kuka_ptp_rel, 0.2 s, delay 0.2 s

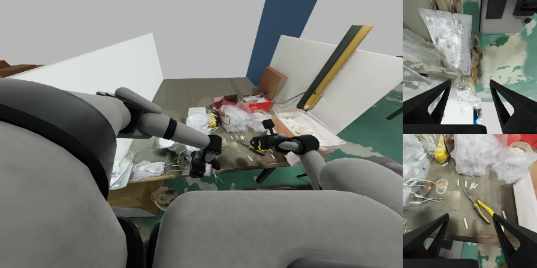R joints 21 37 17 -144 40 69 1, 477 -253 146, 68 15 -72, 21 -98 0, 89. L joints -69 21 -102 -103 37 77 -18, 342 109 82, 1 34 -94, -100 3 0, 78. Torso joints 680. Base. Camera 66 62 629, 70 1 -72, 0 -100 -1

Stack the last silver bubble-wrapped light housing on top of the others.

L: PTP_REL {A1 -0.12, A2 -5.42, A3 0.04, A4 4.83, A5 -1.51, A6 -0.26, A7 -3.03}
L: GRIP(79.8)
